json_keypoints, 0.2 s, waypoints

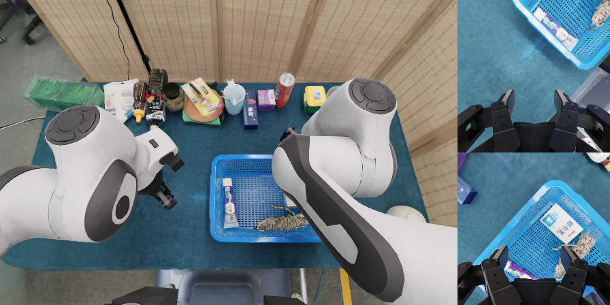R 471 -187 230, 7 7 -100, -68 -72 -10, 68. L 355 147 250, -3 -12 -99, -70 -71 11, 52. Camera 226 -19 850, 38 2 -93, 6 -100 0
{"right": {"points": [462.6, -195.3, 349.1, 500.9, -154.8, 234.1, 440.6, -218.4, 225.4]}, "left": {"points": [358.5, 162.0, 369.3, 329.6, 121.7, 254.3, 379.8, 172.5, 246.4]}}

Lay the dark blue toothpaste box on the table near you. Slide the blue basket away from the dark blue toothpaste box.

{"right": {"points": [497.1, -184.2, 326.5, 529.3, -136.2, 212.4, 479.5, -208.0, 202.1]}, "left": {"points": [365.8, 148.1, 347.5, 340.2, 100.1, 234.6, 381.0, 158.3, 223.6]}}
